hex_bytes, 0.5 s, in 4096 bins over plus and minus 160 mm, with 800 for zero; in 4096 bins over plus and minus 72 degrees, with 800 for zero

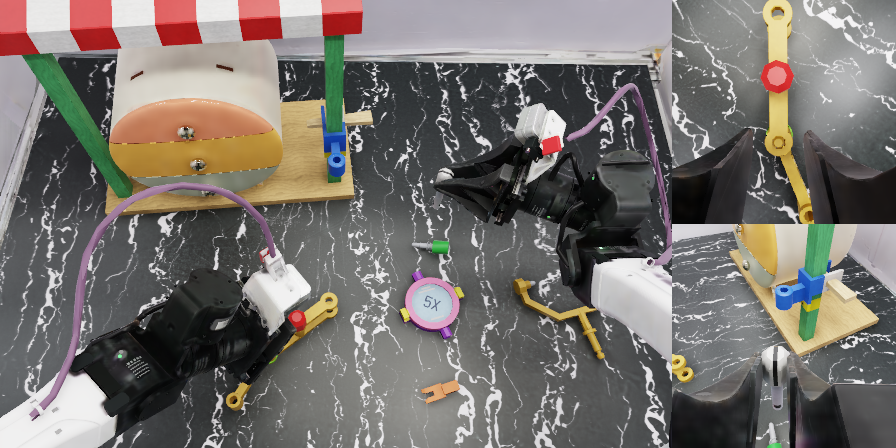R 146 649 389, -92 0 39, 39 0 92, 19. L -87 761 215, 56 70 44, 62 0 -78, 38. Camera 853, 0 90 44, 100 0 0

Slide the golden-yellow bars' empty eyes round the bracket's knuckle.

800800800800800800FFF7A07EF8ED80080080092E
